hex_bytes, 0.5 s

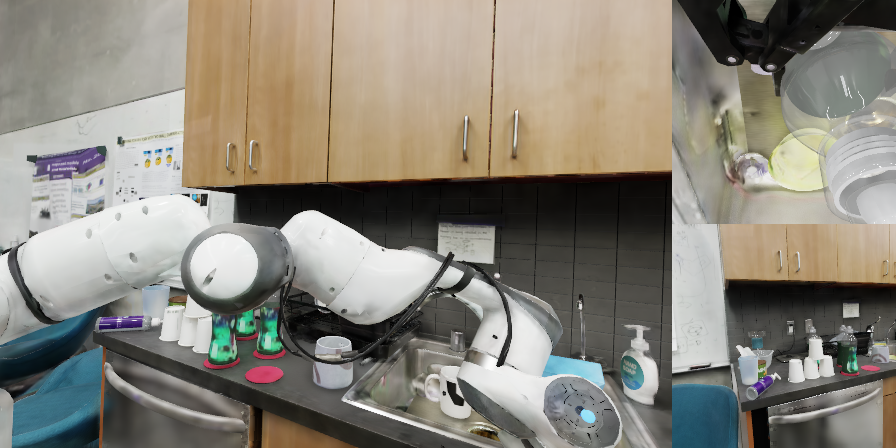R 411 371 611, 40 52 75, -88 -1 48, 69. Camera 499, 0 0 100, 100 -4 0

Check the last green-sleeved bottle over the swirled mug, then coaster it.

74F84F7567DE7FD80EA8D
